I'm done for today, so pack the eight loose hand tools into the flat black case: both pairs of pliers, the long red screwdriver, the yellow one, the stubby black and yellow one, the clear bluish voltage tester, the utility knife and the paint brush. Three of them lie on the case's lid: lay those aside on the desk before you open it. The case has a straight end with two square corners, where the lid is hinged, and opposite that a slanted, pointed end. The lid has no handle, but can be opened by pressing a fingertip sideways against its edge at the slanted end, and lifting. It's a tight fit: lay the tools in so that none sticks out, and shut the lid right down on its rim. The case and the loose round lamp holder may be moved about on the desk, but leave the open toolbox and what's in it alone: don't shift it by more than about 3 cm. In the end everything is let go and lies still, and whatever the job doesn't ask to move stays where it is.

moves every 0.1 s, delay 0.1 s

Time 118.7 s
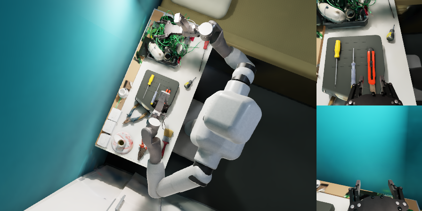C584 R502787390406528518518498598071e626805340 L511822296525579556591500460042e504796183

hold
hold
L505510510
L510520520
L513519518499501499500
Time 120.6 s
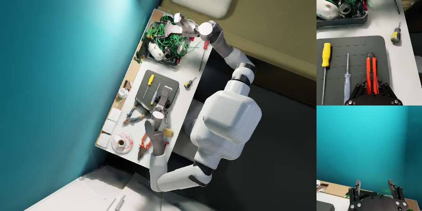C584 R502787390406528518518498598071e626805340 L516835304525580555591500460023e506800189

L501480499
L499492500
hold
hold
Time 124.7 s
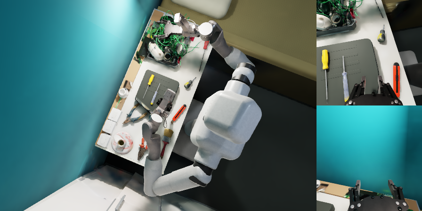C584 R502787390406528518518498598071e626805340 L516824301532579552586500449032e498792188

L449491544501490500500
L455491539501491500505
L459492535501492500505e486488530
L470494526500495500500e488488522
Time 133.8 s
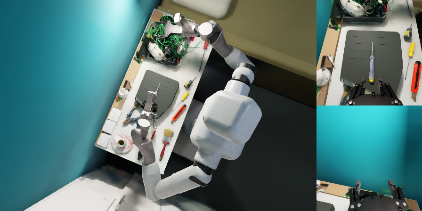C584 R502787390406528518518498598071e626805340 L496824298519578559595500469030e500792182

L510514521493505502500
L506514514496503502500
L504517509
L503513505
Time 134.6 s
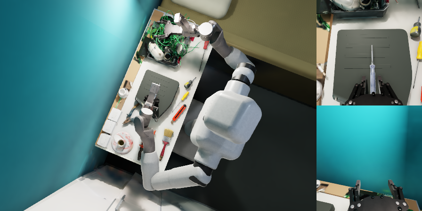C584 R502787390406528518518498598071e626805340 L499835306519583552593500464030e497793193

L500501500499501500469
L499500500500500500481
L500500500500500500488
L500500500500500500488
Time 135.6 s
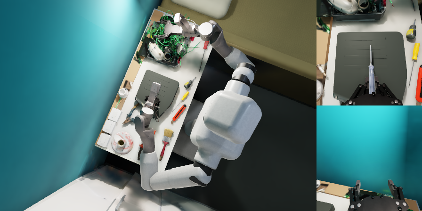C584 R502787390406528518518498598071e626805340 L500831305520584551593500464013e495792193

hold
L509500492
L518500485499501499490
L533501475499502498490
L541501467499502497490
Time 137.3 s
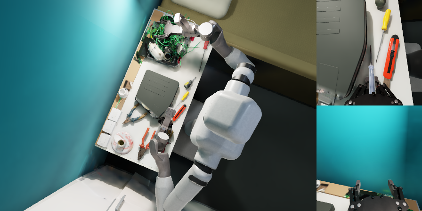C584 R502787390406528518518498598071e626805340 L519847275521584550592501461013e515787161

L501501500500500500514
L500501500500500500509
L500500500500500500506
hold
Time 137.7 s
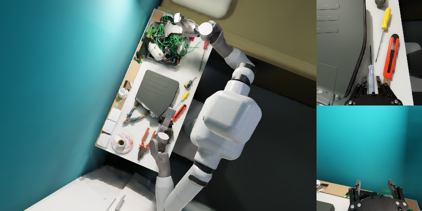C584 R502787390406528518518498598071e626805340 L519848275521584550592500461021e515787161

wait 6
L501486503499500499500
L502473505499500497500
L500459510500501497500
L497454510500500497500
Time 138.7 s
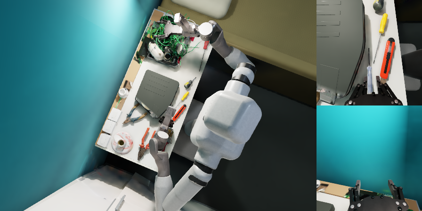C584 R502787390406528518518498598071e626805340 L521842275524584548592496461021e512787163

L487461513503500499507
L477472512504500500507
L460487512506499500519
L446494514510498501516
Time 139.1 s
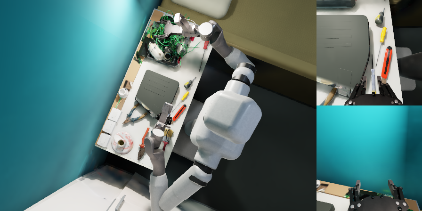C584 R502787390406528518518498598071e626805340 L516829280527582551591494460029e507786166

L441503507512502502524
L443508502513508503516
L452515494513515503517
L459517489513520504510
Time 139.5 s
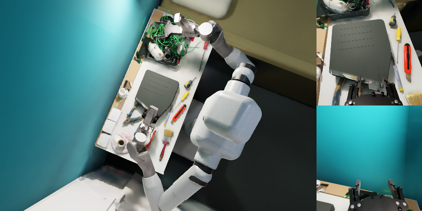C584 R502787390406528518518498598071e626805340 L496829283531571563587505451056e506785166

L469518487512519503510
L476516489510518502506
L485512493507513501505e484495513
L488507496505508500500e484490509
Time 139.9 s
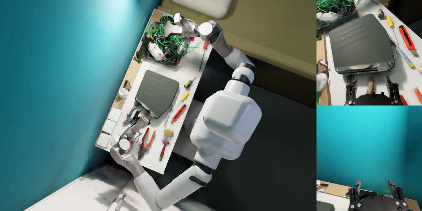C584 R502787390406528518518498598071e626805340 L485835279547562563570518431068e503786170

L493504496502504501500
L495502498
hold
hold
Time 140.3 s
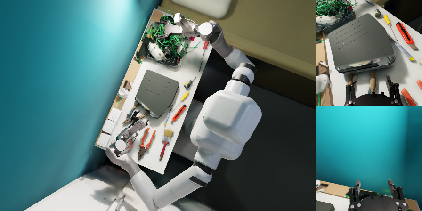C584 R502787390406528518518498598071e626805340 L483837278550560563566521428069e500784172

hold
L502509508
L505519515
L510516518500500498500
L511510515e494499507
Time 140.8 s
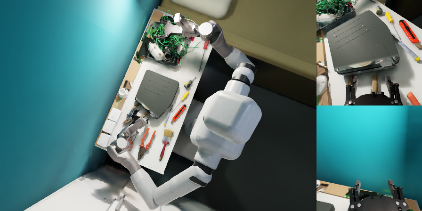C584 R502787390406528518518498598071e626805340 L484841281549561563566521428069e499785174

L508504511e493493502
L505502505
L503499504
L503498503
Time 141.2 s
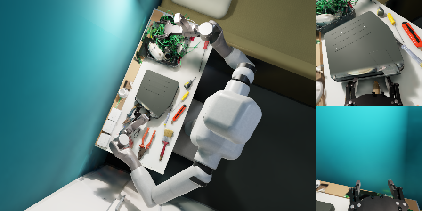C584 R502787390406528518518498598071e626805340 L487843285550560563566520428069e497785176

L504491505505500497500e497495498
L505485506509500494500e498496498
L505484506512498491500
L506482507515495489500
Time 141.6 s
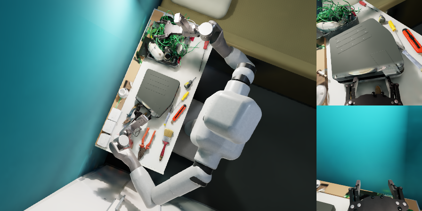C584 R502787390406528518518498598071e626805340 L488839287553551568568522430069e497784175

L507486508512491491500
L507489508509487493500
L509488508508486495500
L510487507507486496500
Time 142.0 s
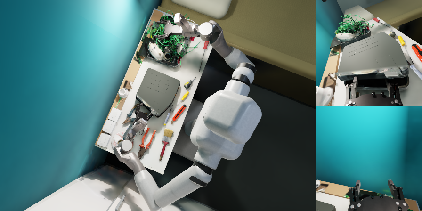C584 R502787390406528518518498598071e626805340 L489833291546533582580525446069e502786171

L510484507503488492500
L509481506500489486500
L506481506499490485500
L504484505498490485500
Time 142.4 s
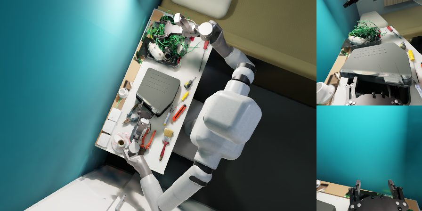C584 R502787390406528518518498598071e626805340 L492826294533525591592514463069e507785165

L504480509498491484500
L504476512499493483500
L508465521501495488500
L512457528502496493500
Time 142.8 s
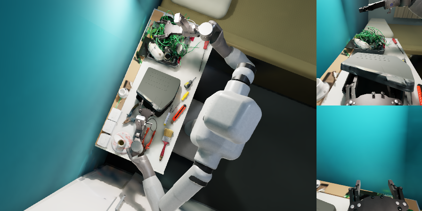C584 R502787390406528518518498598071e626805340 L493819298527521594596491474069e508784163

L517451535503498498500
L517453538502498503500
L519457542502501505500
L520460545502503506500
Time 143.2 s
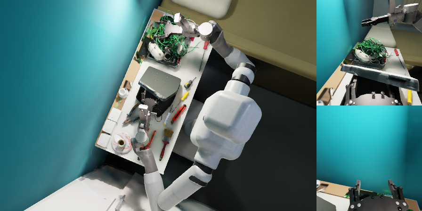C584 R502787390406528518518498598071e626805340 L498803311523520595597489479069e505787169

L518471541501504505500e488519542
L517478536502505505500e490515540
L513482533502505504500
L508489521501504503500
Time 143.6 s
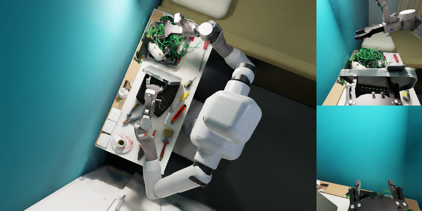C584 R502787390406528518518498598071e626805340 L505793327527521594596496473069e500793184

L509492522501504502500
L511495529500506501500
L515493533500507501500
L508495523500504501500
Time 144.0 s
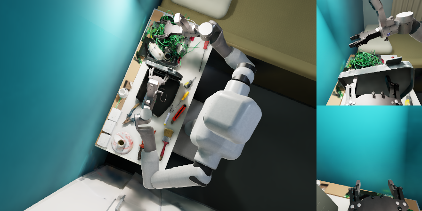C584 R502787390406528518518498598071e626805340 L509790337533521592594499467069e497794196

L507498518501503500500e500503521
L507501517500503500500e501504520
L507500517500503500500
L506499514500503500500
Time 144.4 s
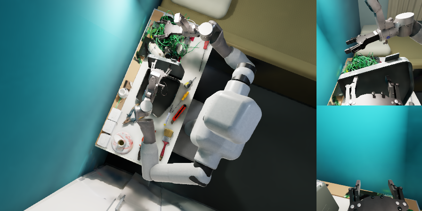C584 R502787390406528518518498598071e626805340 L512789345537521591593500462069e496795205

L505499511
L504499509
L503500507500502500500
L502500507
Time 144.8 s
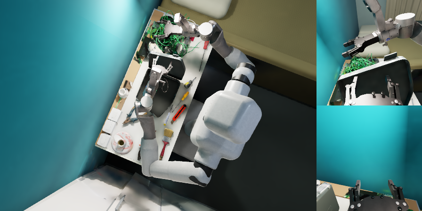C584 R502787390406528518518498598071e626805340 L514789349539521590592500460069e496794210

L502500507
L504500507500501500500
L502500505
L501500502
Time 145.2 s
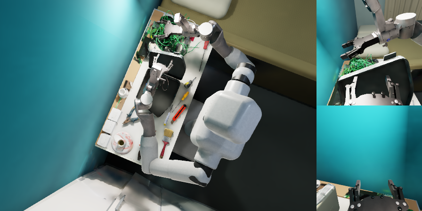C584 R502787390406528518518498598071e626805340 L515790351541521589591500459069e495794212

hold
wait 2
L495502488
L490504475
L486513456497501501500
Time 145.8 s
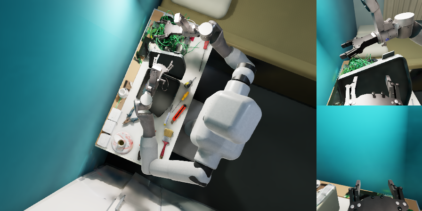C584 R502787390406528518518498598071e626805340 L514790349541521589591500458069e495793209

L488518444495502502500
L498527441489503504494
L511533443485505506494
L522536446483507508490e503488465
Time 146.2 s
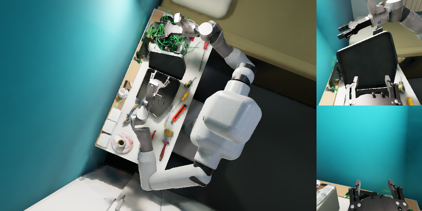C584 R502787390406528518518498598071e626805340 L512799328543532584589499455066e495790192

L526539447482507508493e504489471
L528537448482508508490
L528538448481508509494
L527537448482508510491
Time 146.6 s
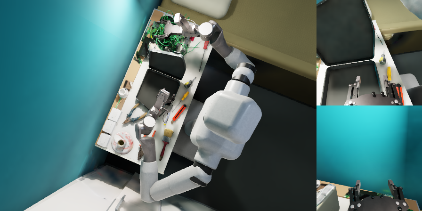C584 R502787390406528518518498598071e626805340 L522815306546558568584496446055e495785180

L528537448483508510494
L525534453484508509492
L524529458486507508495
L517521470490505506495
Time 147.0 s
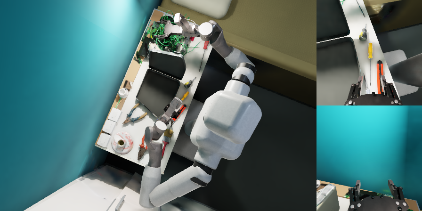C584 R502787390406528518518498598071e626805340 L531830287542578547579494439046e494780175

L514515477493504504500
L506507489497502502500
L503502496
hold
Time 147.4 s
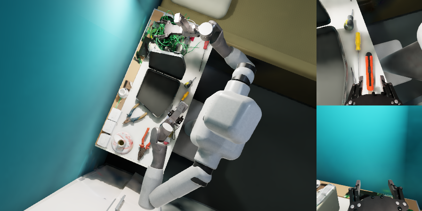C584 R502787390406528518518498598071e626805340 L535835279540583538576493436042e494778174

hold
L502515503502499502491
L504529506505498503491
L508529503504498501494
L507524500
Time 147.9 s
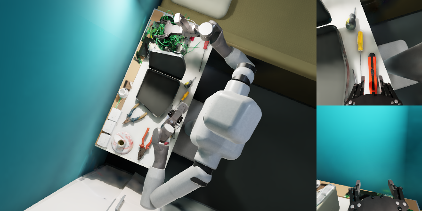C584 R502787390406528518518498598071e626805340 L536841281536583543578499437034e496780173

L504523501
L503515501500500500466
L502505500500500500466
L501500500500500500477
